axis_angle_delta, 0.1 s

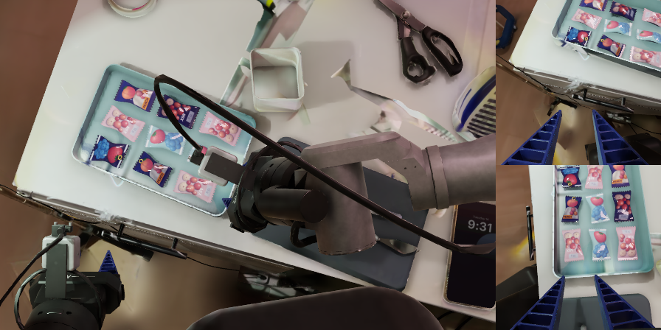R 310 0 69, 25 47 -85, 86 -51 -3, 43. L 240 220 74, 63 -11 -77, -17 -99 0, 43. Camera 163 -2 1009, 18 -3 -98, -16 -99 0

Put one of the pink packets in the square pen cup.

right position: 1.8 3.8 -1.1; rotation: -0.25 -0.05 0.97 10.3; gripper: 4.3
left position: 0.0 0.0 0.0; rotation: 0.89 -0.09 -0.44 0.1; gripper: 4.2
